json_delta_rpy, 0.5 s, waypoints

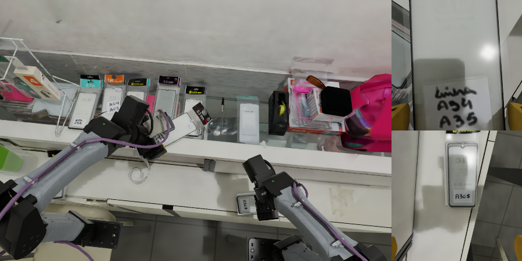R 170 -253 28, 7 -19 -98, -98 -18 -3, 93. L 309 117 112, 27 -39 -88, -83 -55 -1, 74. Camera 54 -26 879, 36 2 -93, 10 -99 1

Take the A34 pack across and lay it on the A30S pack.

{"right": {"position": {"x": -4.7, "y": 2.5, "z": 72.4}, "rotation": {"roll": 2.5, "pitch": 3.1, "yaw": 2.7}}, "left": {"position": {"x": -17.2, "y": -54.2, "z": -3.0}, "rotation": {"roll": -0.9, "pitch": 0.4, "yaw": -12.9}, "grip": 0.73}}
